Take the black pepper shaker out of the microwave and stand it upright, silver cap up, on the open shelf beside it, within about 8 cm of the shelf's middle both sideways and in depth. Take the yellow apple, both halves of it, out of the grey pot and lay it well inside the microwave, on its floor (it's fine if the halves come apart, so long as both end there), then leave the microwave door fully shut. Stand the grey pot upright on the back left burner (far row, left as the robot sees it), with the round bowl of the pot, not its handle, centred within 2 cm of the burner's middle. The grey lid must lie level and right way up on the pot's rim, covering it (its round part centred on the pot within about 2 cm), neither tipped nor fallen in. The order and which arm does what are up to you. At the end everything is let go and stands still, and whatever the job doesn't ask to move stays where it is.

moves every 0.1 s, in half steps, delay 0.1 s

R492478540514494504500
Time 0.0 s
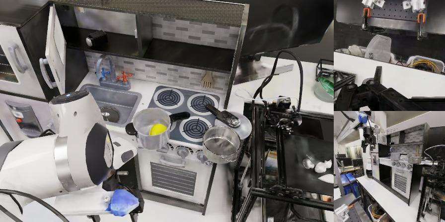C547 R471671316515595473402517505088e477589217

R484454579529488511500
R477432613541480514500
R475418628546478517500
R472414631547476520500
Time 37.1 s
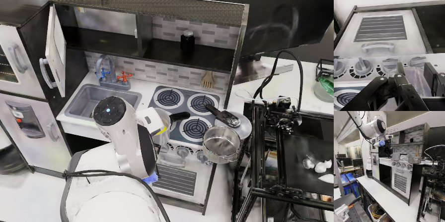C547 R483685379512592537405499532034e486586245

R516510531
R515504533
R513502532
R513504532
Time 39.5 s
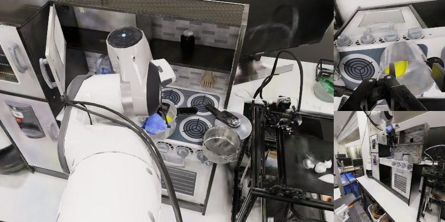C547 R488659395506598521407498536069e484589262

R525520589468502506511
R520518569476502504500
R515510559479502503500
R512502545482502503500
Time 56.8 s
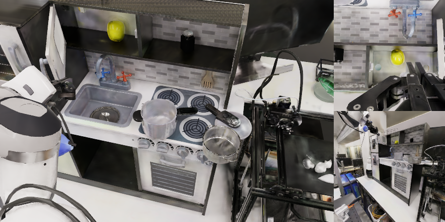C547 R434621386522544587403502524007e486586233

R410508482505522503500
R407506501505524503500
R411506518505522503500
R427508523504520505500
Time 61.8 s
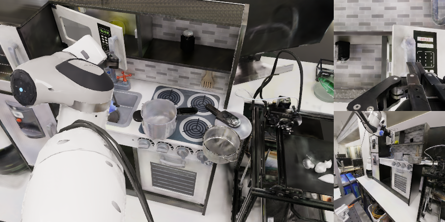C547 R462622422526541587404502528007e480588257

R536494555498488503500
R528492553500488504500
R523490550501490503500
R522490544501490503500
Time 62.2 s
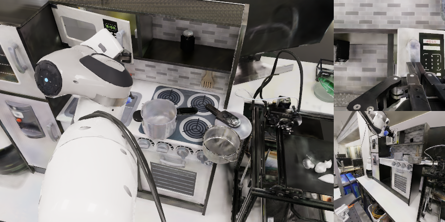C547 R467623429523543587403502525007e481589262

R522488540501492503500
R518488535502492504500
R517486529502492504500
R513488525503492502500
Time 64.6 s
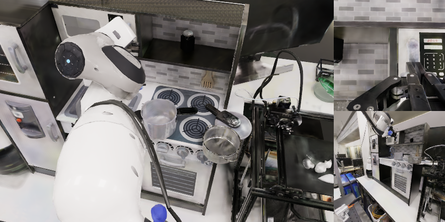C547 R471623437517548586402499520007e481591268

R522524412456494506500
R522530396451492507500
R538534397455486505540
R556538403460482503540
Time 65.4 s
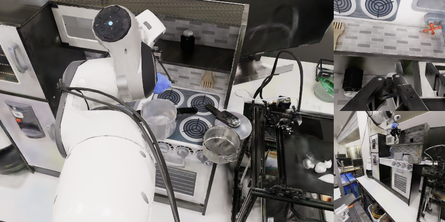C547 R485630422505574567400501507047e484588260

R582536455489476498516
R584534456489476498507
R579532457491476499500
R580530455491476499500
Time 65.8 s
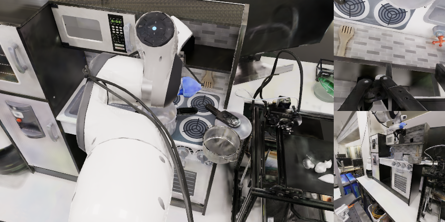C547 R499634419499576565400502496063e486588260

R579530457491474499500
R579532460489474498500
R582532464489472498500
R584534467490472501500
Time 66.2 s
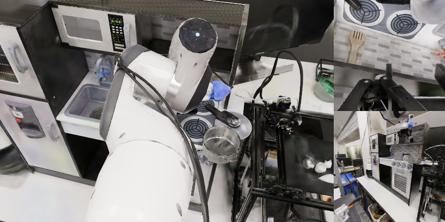C547 R512639415493578562401504483063e488588260

R584530475490472501500
R585528480490472501500
R585526485491472499500
R584526486493472500500
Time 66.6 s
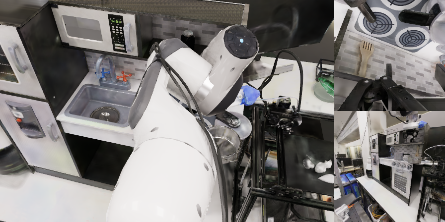C547 R526644411485581557405504470063e491590263

R584526486493472500500
R586526487492474502500
R587524488492474502500
R587524488492472502500
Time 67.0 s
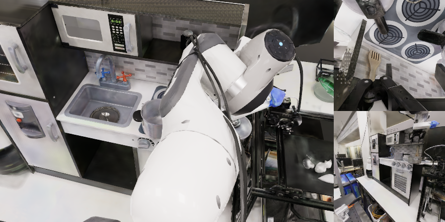C547 R539649408479583552409503458063e496592269

R588526491493472500500
R588526491493472500500
R579540498493474500500
R571554504493476500500
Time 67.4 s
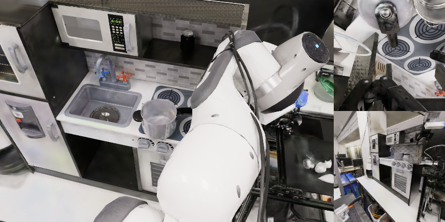C547 R553653406474585546416503446063e502597276

R559560508492478502500
R540546508493484503500
R526540511496486502500
R514534511498490503500
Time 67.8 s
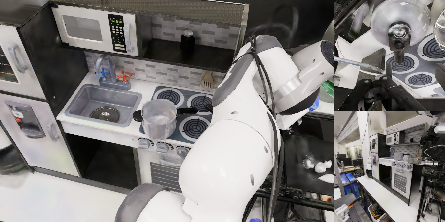C547 R561664407471587541421502439063e507603283

R507528507498490503500
R504526505498492503500
R503520502497494505500
R502516501499496506500
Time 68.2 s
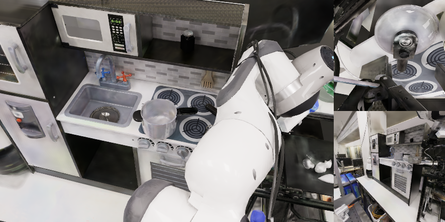C547 R563669408470587539423502436063e509605286

R502512501499496506500
R502510501500496504500
R500510500500496504500
R500508500500496504500
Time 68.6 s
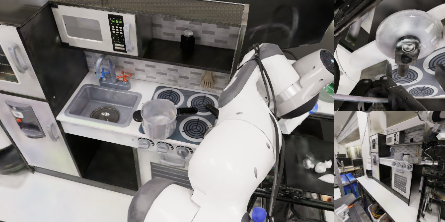C547 R564672408470587538424502435063e510607287

R498504499500498504500
hold
R497494498
R497492498
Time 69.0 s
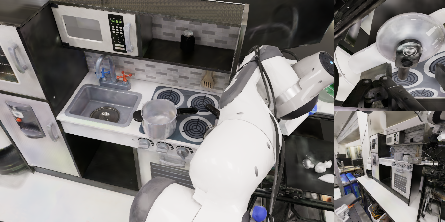C547 R564673408469587538425502434063e511608288

R497492498
R497494498
R498496496
hold
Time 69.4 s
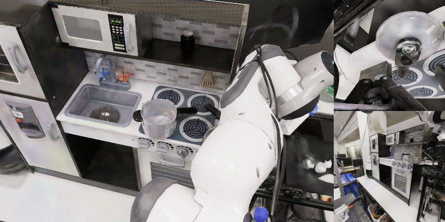C547 R564672408468587538425501434063e511608288

hold
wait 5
R488522516493502496500
R477546530488504493500
R466566543482506487500
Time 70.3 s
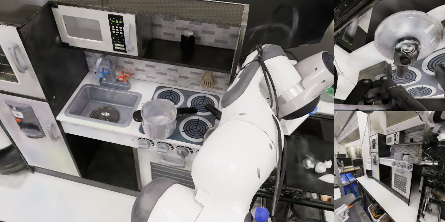C547 R562673409467587537425500434063e511609289

R466584547483506485500
R472592549486506484500
R491568534492506486500
R503548521496504488500
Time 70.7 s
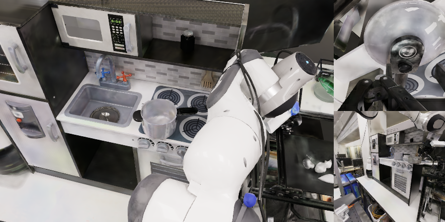C547 R555686415469590531424496435063e510613294

R511530512497504489500
R515514507499504490500
R513506506499504490500
R513502506499504490500
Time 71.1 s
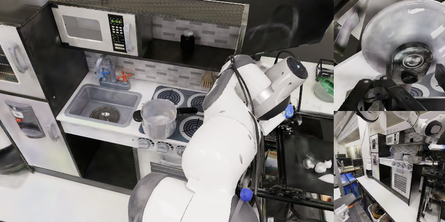C547 R555689416469590531424496435063e510615296

R511502505499504490500
R511502505499502490460
R511504505499502490460
R508504503499502490460
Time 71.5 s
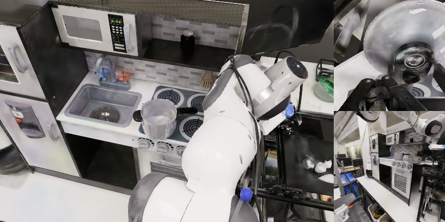C547 R556689417471591531424498435050e509615296

R502504501499502494460
R500504500499500497460
R499506497499500497460
R500506496
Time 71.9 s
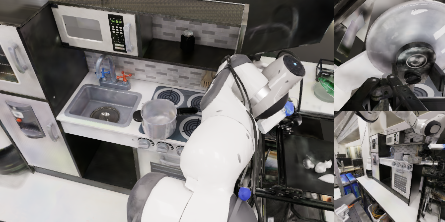C547 R556689418473591531423499436049e509615296

R500506496
R500506496
R501506494
R506498494500496500490
R510490495500490500490
R518482494500482500490
R523476493500474500490
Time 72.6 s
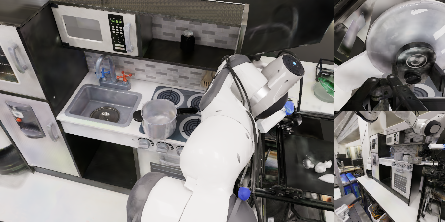C547 R557688417475592530425501434049e510616296

R529468492499466502490
R530460493500462504490
R530454493501462506490
R529450492501464506490
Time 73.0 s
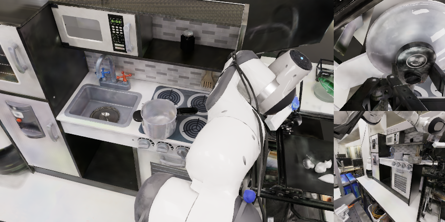C547 R560686415471592526434500425049e513618297

R524446489501472506490
R517442487501478506490
R509434482502484504490
R502428478502488504490
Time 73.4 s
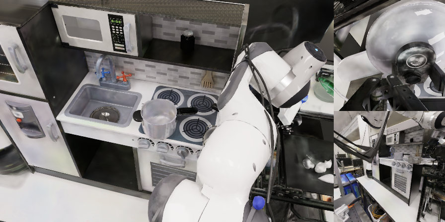C547 R564679414469592523440500420049e517622298

R489420469502494504490
R477414462501502506490
R455414451499514506490
R438420440499526506490
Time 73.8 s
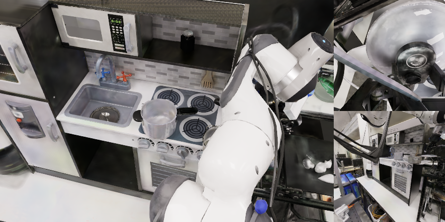C547 R565671412470592525439502421049e516618295

R420430439499538506490
R410440440500546504490
R407454445500550504490
R411466449501554506490
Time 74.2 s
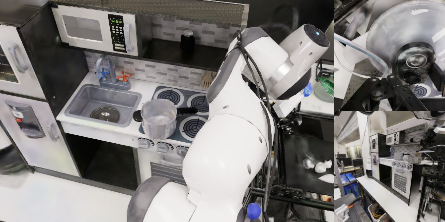C547 R556663409476592531423502436049e507606287

R418476458501556506490
R424484467501556506490
R430486473501556506490
R433486479501556506490
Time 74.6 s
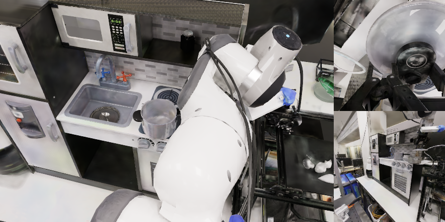C547 R545661408485592537409502459049e498597277

R436486481501556506490
R440484484501556506490
R441482485501558503490
R443482486501558503490
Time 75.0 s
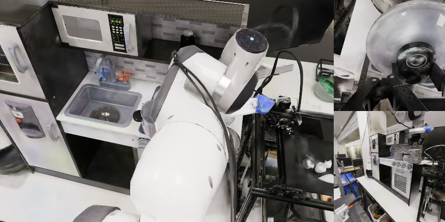C547 R535661408496592539401502486049e493593272

R444482488502558504490
R445482489502558504490
R452484489502558504490
R457486490502558504490
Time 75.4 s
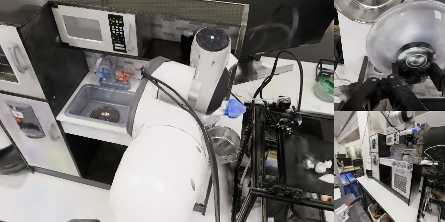C547 R526660409508592539401502515049e489591269

R463488491502558504490
R468490492502558504490
R472492492502560504490
R474492489500560504490
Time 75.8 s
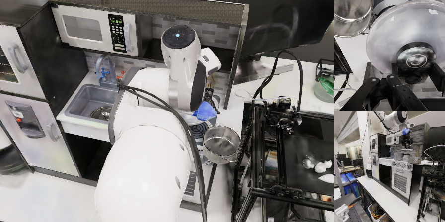C547 R519660410518591538409501541049e487591268

R477496488497560505490
R479496489495560504490
R480494495496562502490
R481492500494562501490
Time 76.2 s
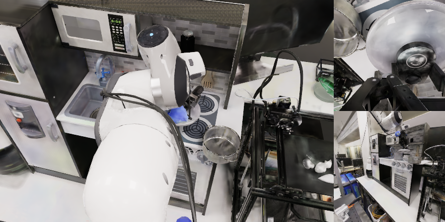C547 R513661409528591532426499567049e485592270

R482494503494562501490
R483494504494562501490
R482494506494562501490
R482494506496562500490
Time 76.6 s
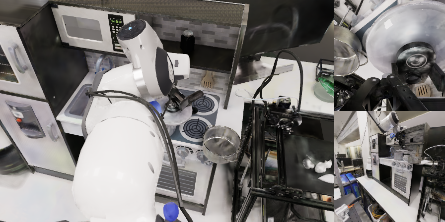C547 R509662409533591524445498583049e482594274

R480494506496562500490
R478496505494560499490
R485494505494548499490
R488494504494538499490
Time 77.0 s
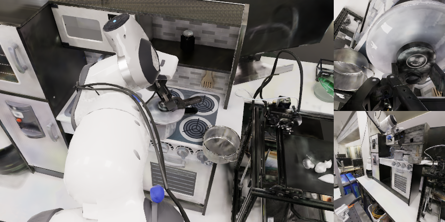C547 R503663410538591514469498595049e479597280

R492494502494530499490
R492494497496526500490
R490494496494524501490
R490494494494522501490
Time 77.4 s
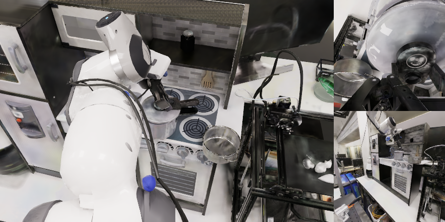C547 R501665412540591510480498598049e477600285

R488494493493522500490
R488496493494522501490
R491494492493518503490
R495492492493512503490
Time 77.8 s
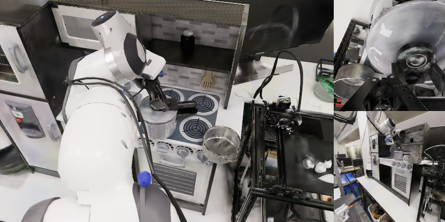C547 R499665412541591508487498599049e476602287

R501490491493510503490
R502488489493508503490
R501488487493508503490
R501488487493506503490
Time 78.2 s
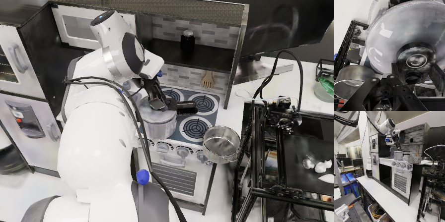C547 R499665412542590507488498599049e476603288

R497492489493506503490
R496496491495504504490
R496502495
hold
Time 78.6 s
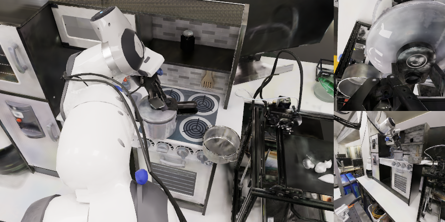C547 R499664411541591504491500600049e476603288

hold
hold
hold
hold
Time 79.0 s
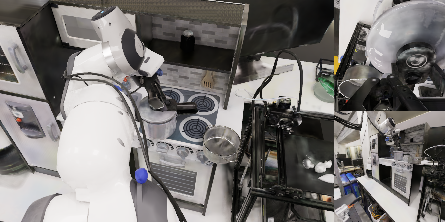C547 R499664411541591503491500600049e475604289

hold
hold
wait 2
R504506500
R509514501
